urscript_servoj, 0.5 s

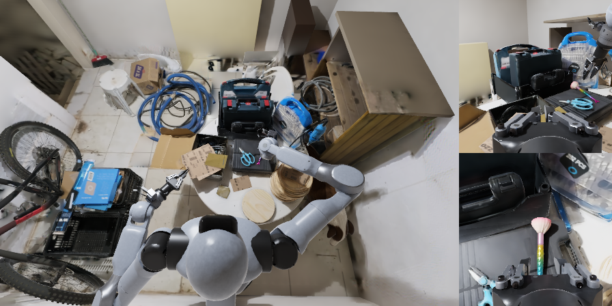R joints -136 -42 89 103 153 -9 57, 559 -251 151, 42 -13 -90, -29 -96 0, 40. L joints 111 -54 -60 -134 -37 12 30, 368 196 247, 77 -60 -22, -62 -79 0, 8. Camera 26 -18 1247, 41 -1 -91, 1 -100 2
servoj([-2.3738, -0.7290, 1.5551, 1.7942, 2.6747, -0.1608, 0.9958]) # right
rq_move(143) # right
servoj([1.9310, -0.9488, -1.0426, -2.3352, -0.6509, 0.2082, 0.5215]) # left
rq_move(233) # left

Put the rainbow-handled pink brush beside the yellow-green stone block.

servoj([-2.4414, -0.7388, 1.6305, 1.7414, 2.7039, -0.1736, 1.0413]) # right
rq_move(140) # right
rq_move(232) # left
